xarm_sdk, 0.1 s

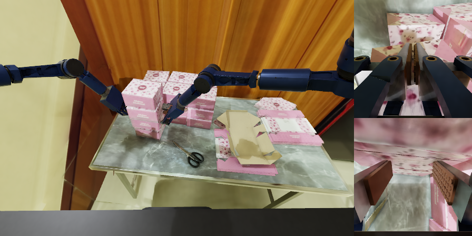R 556 64 148, 31 47 -83, 95 -18 25, 49. L 577 224 150, 15 -43 -89, 96 -16 24, 2. Base. Camera 19 0 720, 68 0 -73, -1 -100 0
right.set_servo_cartesian([555.6, 63.8, 148.5, 163.1, -30.4, 87.8])
right.set_gripper_position(556)
left.set_servo_cartesian([576.8, 224.3, 149.9, 164.8, 22.6, 74.4])
left.set_gripper_position(28)
base.move(0.0, 0.0, 0.0)

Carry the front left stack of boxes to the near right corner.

right.set_servo_cartesian([552.3, 50.0, 165.9, 163.0, -30.4, 92.0])
right.set_gripper_position(572)
left.set_servo_cartesian([561.8, 211.6, 167.9, 165.1, 22.7, 78.9])
left.set_gripper_position(44)
base.move(-0.1, -0.1, 0.0)
